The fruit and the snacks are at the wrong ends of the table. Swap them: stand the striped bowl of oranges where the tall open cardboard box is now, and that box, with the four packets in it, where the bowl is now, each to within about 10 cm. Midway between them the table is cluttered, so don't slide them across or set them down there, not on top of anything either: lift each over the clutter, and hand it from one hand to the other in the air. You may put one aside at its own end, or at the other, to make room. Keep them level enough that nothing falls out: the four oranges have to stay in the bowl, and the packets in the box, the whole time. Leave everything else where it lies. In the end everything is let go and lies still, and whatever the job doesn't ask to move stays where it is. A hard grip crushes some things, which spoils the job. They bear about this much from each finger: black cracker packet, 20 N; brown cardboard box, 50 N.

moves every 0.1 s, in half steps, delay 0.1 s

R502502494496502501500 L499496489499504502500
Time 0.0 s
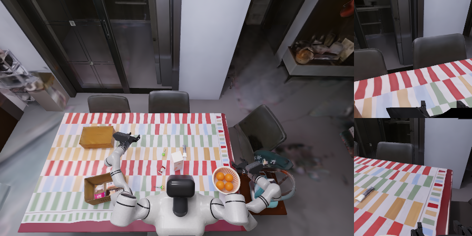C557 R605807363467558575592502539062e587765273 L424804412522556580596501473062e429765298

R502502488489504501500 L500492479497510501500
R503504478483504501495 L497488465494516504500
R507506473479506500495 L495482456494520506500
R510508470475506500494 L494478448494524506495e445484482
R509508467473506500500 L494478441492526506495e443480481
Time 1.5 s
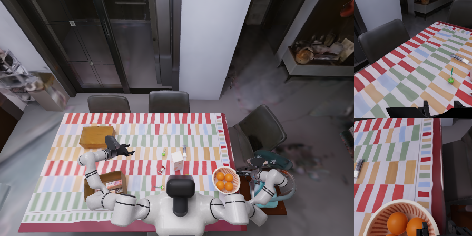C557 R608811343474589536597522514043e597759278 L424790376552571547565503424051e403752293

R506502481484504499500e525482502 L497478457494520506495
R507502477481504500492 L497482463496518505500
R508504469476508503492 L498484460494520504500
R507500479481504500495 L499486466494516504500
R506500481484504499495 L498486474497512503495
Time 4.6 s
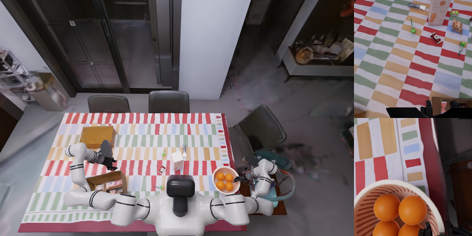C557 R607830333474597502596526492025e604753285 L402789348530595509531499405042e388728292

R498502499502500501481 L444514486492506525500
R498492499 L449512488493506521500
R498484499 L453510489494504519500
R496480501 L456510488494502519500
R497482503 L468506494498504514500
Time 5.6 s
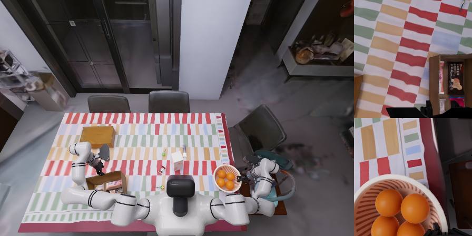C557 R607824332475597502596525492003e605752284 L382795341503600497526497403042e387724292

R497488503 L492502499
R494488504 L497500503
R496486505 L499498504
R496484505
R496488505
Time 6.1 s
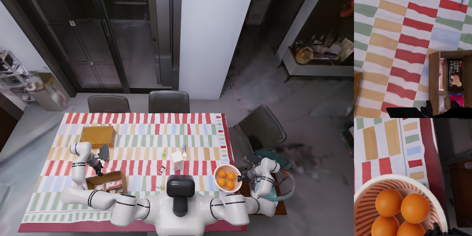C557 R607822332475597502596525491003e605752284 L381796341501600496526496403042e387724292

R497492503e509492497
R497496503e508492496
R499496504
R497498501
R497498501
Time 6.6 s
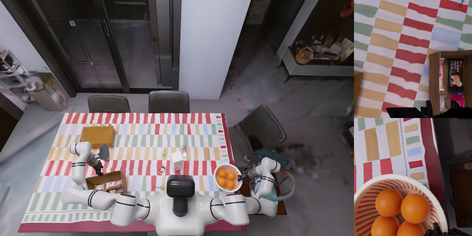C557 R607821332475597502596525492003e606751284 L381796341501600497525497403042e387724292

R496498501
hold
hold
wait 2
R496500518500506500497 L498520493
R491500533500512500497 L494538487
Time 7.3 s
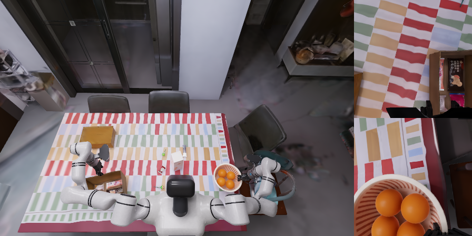C557 R607821333474597503596526491003e606751284 L381796341500600497525497403042e387724292

R485500558501518498497 L497560484
R481502572500522500497 L499570489
R486500554503514499497 L502552492
R486500554503514499497 L504538495
R484502562500522500497 L503534499
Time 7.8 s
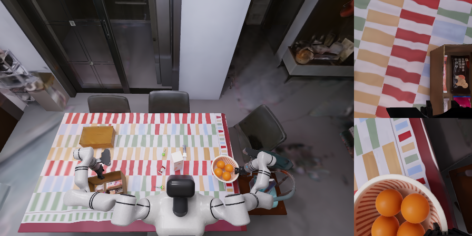C557 R604821345475597507593526475003e604750293 L379808339500600497525497403042e388730290

R480500575503522499497 L504536495
R480498573503520499497 L504522495501502498487
R480500573500522500497 L503510497501502498487
R481498572503520499497 L503502499500500500491
R480496573503520499497 L504502499500498500487
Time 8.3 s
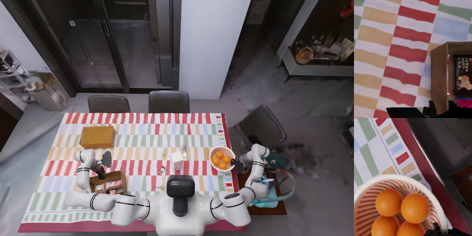C557 R600821361477597511586525455003e600749304 L379813339500600497524497403030e389732289

R480500573503522499497 L503502499500500500488
R484498568503518499497 L503502499500500500492
R485506558503514499497 L501500498500500500489
R489514553503516499497 L501500498500500500490
R494528538503508499497 L501500498500500500485
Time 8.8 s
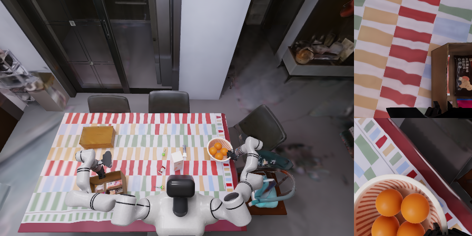C557 R596823375479597515576525440003e595745314 L380813339500600497524497403012e389733289

R494536519 L502500501500500500491
R498532506
R499522508
R499514508 L500478500
R499510508 L500458500
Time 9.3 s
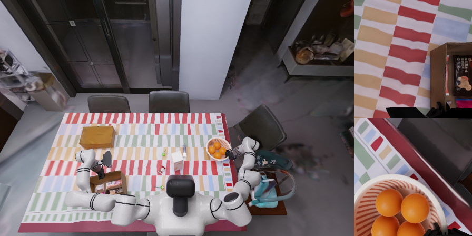C557 R595830378479597515575526439003e593744317 L380813339500600497524497403003e389732289

R500506506 L496442501
R501504504 L496444501
R501504504 L497452501
R501504504 L497462501
R501504504 L497472501
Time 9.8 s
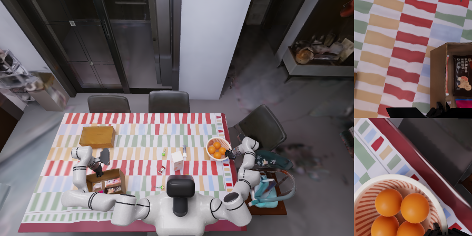C557 R595830378479597516575526439003e592744317 L380802339501600497524497403003e387727289

R501504503503500499514 L497476501
R501504503503500499512 L498478499
R501506498501502498509 L497480501
R503504497 L499484502
R503504497 L500486500
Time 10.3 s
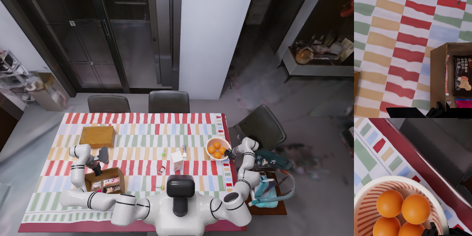C557 R595831379480596517574527439014e592745317 L380797339500600497524497403003e386724289

R503502497 L500484500
L498484499
L497486501
R498502499498500499514 L497492501
R498500499498500499514 L499496502
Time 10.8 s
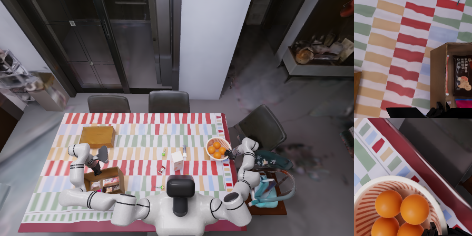C557 R595831379480597517575526439017e592745317 L380794339500600497524497403003e386723290

R499498504500500500510
hold
hold
hold
hold
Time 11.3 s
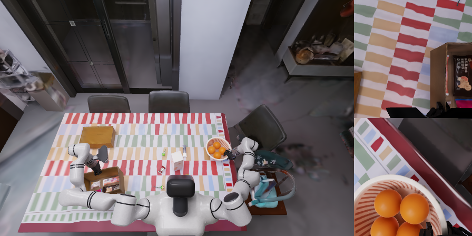C557 R595831379480597516575525439028e592745317 L380794339500600497524497403003e386723290

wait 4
R503488499 L506494500500496500497
R506476496 L514488502500492500497
R511456491 L525478506500490500497
R516442484 L531474508500488500497
R514432483 L533472509500488500497
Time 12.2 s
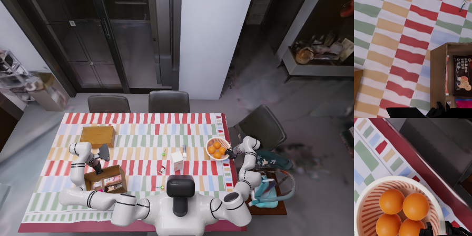C557 R596824379480597517575526439028e594744316 L383791339500600497532497405003e386722291

R508432482498498499500 L531474508500488500497
R505452485 L523480506500492500497e495478503
R494452485499496497500 L525478506500492500497e495472503
R481444481499494497500 L529472507502486501497
R485462487 L523480507502492501497
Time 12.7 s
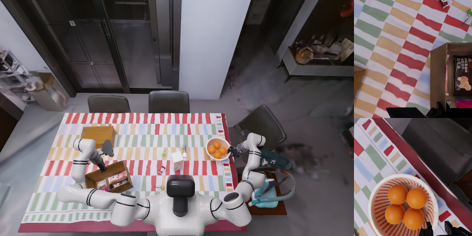C557 R596808376481597516577525441028e597742315 L391785341501600497543497410003e386718293

R487476487498498499500 L526480504500492500497
R483474488498496499500 L534472507500486500497e499470510
R477466488499494497500 L542468512502486501497e500462513
R474462489499494497500 L538466512502484501497
R468456488499492497500 L541468511500484500497
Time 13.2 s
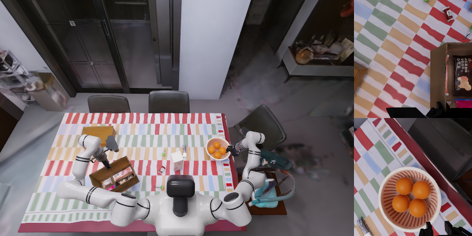C557 R591800373482597515579524444028e597741316 L399778343501600497554497416003e386713297

R467452485499490497500 L542470507500486500497
R463446486499490497500 L546472507500486500497e506462515
R461442483497490497500e510468514 L546474507500484500497e506456515
R475464492499492497500e520472504 L524480510502492501497
R480464491501492496505 L525484508502494501497
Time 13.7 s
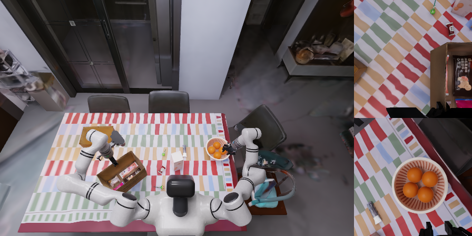C557 R582787370482598512584521450028e597737319 L410771344502600497566496425003e388706302

R471452486499492497505 L532482504500488500497
R472458489499492497500 L532484504501492498497e506470508
R472456489499492497500e509464511 L528486503500492500497e506466506
R465448484499492497500e515450511 L532482506502488501497
R470448490501490496500 L533484509502492501497
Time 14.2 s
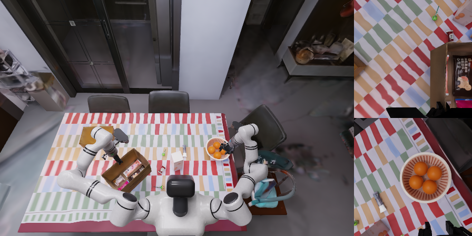C557 R575777367483598510587519456033e598730322 L417767345502600497574496433003e390701304

R470450488499490496500 L534486505500492500497
R465446484497490495500 L541484503500488500497e513476517
R474456489501492496500 L535488503501492498497e511476512
R474456489501492496500 L537484508503490499497
R469450486497492497500e498438512 L544484506502486501497
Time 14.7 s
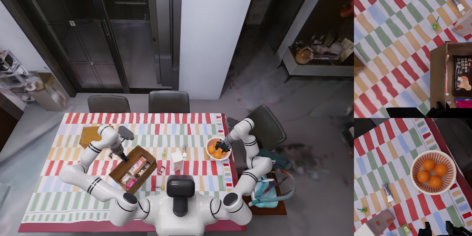C557 R566764364485599509591517462033e598718326 L425764346502600498581497441003e393696309

R464442488499490497505 L557484506500488500497
R466442489501490496505 L556486503500486500497
R464450486499490496500 L558486504501486498497e527478528
R464454486499490496500 L558488502500488500497e529476526
R464460486499490496500 L559486505501486498497
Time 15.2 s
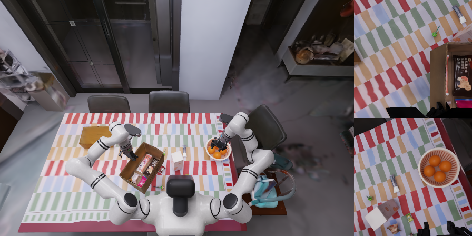C557 R557751360487599506594514470038e595704330 L438760347502600498589497454003e399693316

R463462486499490496500 L563488506501486498497
R459466484499488496500e475452505 L564492504501486498497
R456468481499488496500e473452504 L565492502500486500497
R451472482499488496500 L567494501500486500497
R449476481499486496500 L569496501501486498497
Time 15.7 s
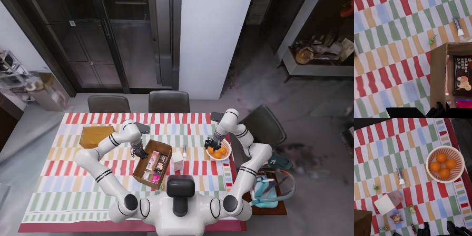C557 R547743356490599504597510479038e588693332 L452757348502600499595498469003e408690324

R442484477497484495500 L571498500501486498497
R438488476497484495500e454462504 L574500499500486500497
R435494474497482495500e456460500 L580500499501486498497
R436494477499484496500 L578500500501486498497e560488524
R457498484499488496500 L554502501500490500497
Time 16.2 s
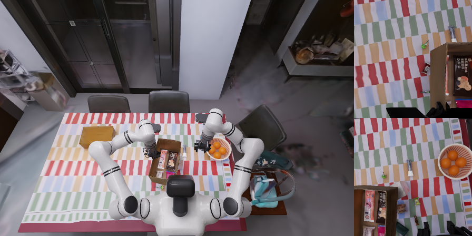C557 R532739351494600501600506492038e577685334 L470756348503600500599497485003e420688332

R470502488499492497500 L547500498498492499497
R480502491499494497500e490476491 L545502498498490499497
R484502493e494470487 L545502498501492498497
R485496495502498501500 L538502500501494498497
R490500497 L525502500
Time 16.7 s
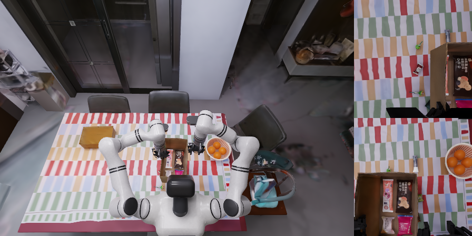C557 R525739348496600501600504499038e571680333 L481756348503600499600497495003e430686335

R496502499 L521502499500498500497
Re502478488 L519502500500496500497
Re504474487 L519502500
R499496502 L516502501500498500497
L515502501
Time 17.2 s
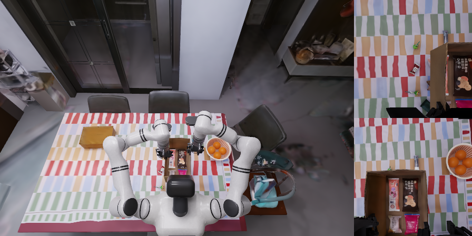C557 R524739348496600501600504499038e571677332 L485756348503600499600497498003e434686336

L515502501500498500497
Re502480488 L515502501501496498497
Re502478486 L511500499
R497494501 L506500500
L504502499
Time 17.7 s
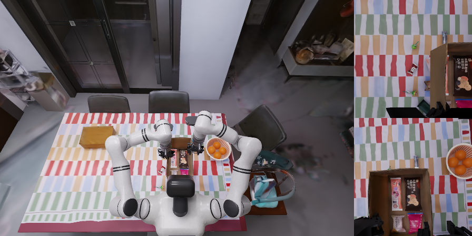C557 R524739348496600501600504499038e572675331 L487756348503600500600497501003e436686336

hold
hold
hold
hold
hold
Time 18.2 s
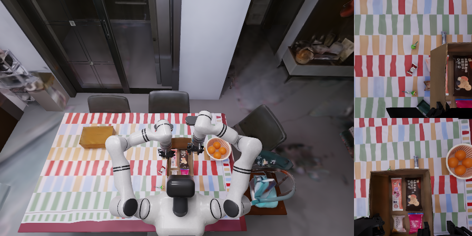C557 R524739348496600501600504499038e572675330 L488757348503600500600497500003e436686336

hold
hold
R500510500
R498518499
R500534500503502499500
R498546499
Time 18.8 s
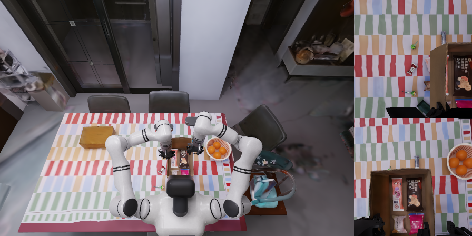C557 R523741348496600502600504499038e573675331 L488757348504600500600496500003e436686336

R500550500
R500546500502500501500
R502538501
R500530500
R502518501
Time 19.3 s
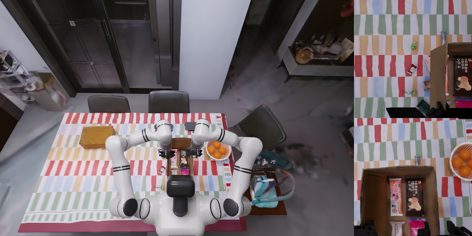C557 R523751348496600504600504499038e575679332 L488757348504600500600496500003e436686336

R500516500
R500518500
R500518500
R502514501
R502514501
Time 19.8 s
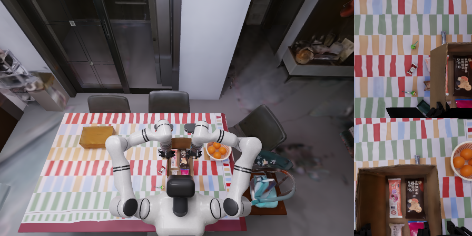C557 R523755348496600504600504499038e576681333 L488757348504600500600496500003e436686336

R500514500
R500516500
R501510498
R503506499498500499462
R500502500498500499462
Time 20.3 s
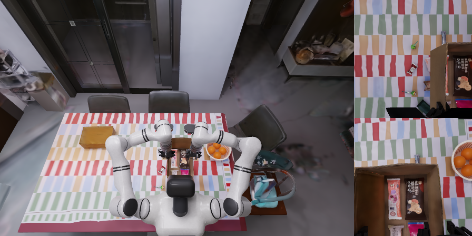C557 R523757348496600504600504499031e576682333 L488757348504600500600496500003e436686336

R501504498498502499475
R503504499500500500495
R501502498
hold
hold
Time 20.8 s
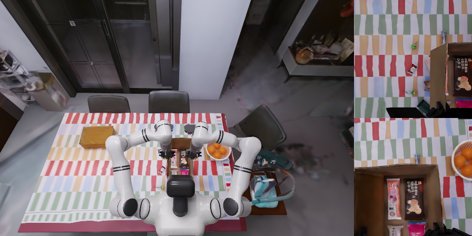C557 R523758348496600503600504499003e576683333 L488757348503600500600497500003e436686336

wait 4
L499498502500500500538
L499498502500500500538
L498500499499500502530
L498500499499500502511
hold
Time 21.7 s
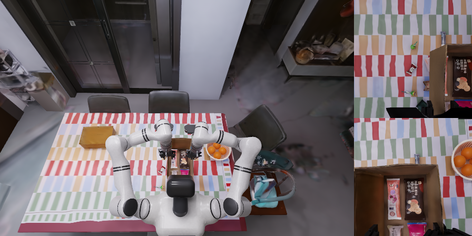C557 R523758348496600503600504499004e576683333 L488756348504600500600496501039e437686336

hold
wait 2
L498480499
L498458499
R516500497 L500440500
R534500492 L499432502
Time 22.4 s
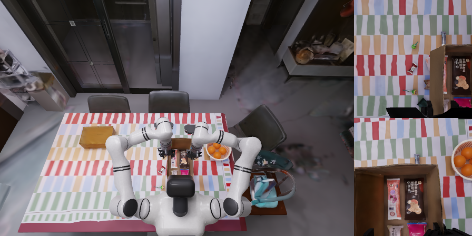C557 R524758348496600503600504499003e577683333 L487751348503600499600497500040e437684335

R554498488 L488450511502500494500
R566498486 L479470520502500488500
R549498491 L477486518501498492500
R549498491 L481508519501498492495e463500490
R559498486 L481526521499500489495e452512493
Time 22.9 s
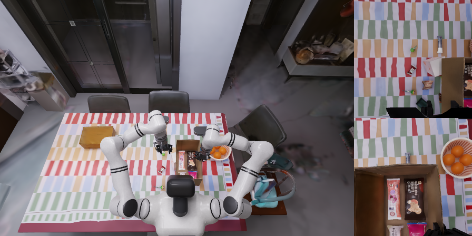C557 R536757345496600503600504500004e589682328 L484743351508600500600492499039e433680333

R552500488 L479524518499496491500
R552500490 L479526518499498489500
R561498486 L477532524500500487500
R547500490e534508473 L479524520501496492500
R543500491e531508474 L482524517501498492495
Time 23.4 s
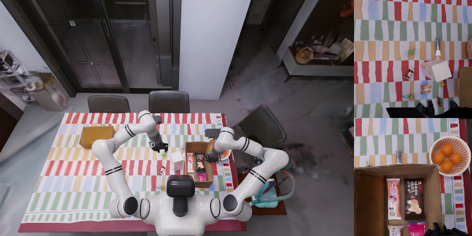C557 R550757341496600503600504500004e601682319 L479750356517599499599483499036e423685332

R552504488 L480530523500500487495
R564506485 L474532523499496489495
R557508485 L482524517501496492500
R551510487 L491512510
R549512486 L496504505
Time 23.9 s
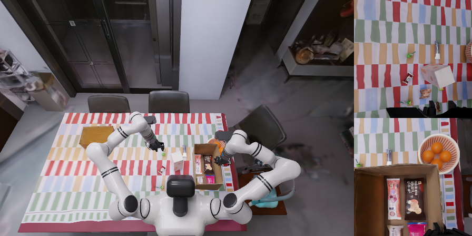C557 R563758338496600503600504500004e610683309 L475756360525597500597475500030e416690330

R546514488 L499500502
R544516487
R542518488
R539520490
R537522489
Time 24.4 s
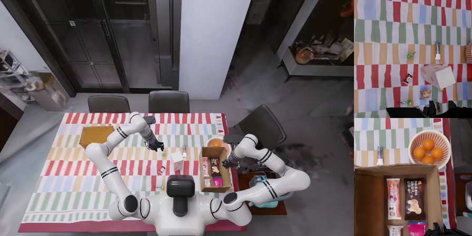C557 R574762335495600503600505500004e615682297 L475757360525597500597475500030e415691330

R537524489
R537526489e514510471
R535528488e513514473
R532534487
R532536487
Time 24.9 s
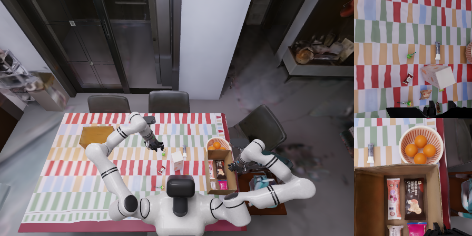C557 R583768333496600504600504499004e618684289 L475757360525597500597475500030e415691330

R533542488
R534550486
R535556484
R537560483
R526544485
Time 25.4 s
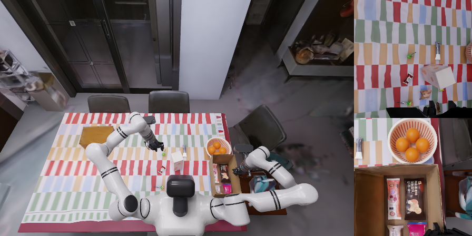C557 R592780330496600504600504500004e621688282 L475757360525597500597475500030e415691330

R523546487
R528556490
R530560485
R523560488
R520564492
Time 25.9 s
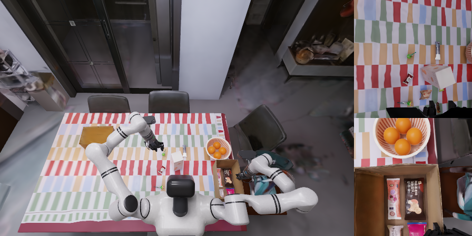C557 R600793327496600503600504499004e623695278 L475757360525597500597475500030e415691330

R510542495
R501534498
R499540502
R498530499e503534499
R495524503e502532501
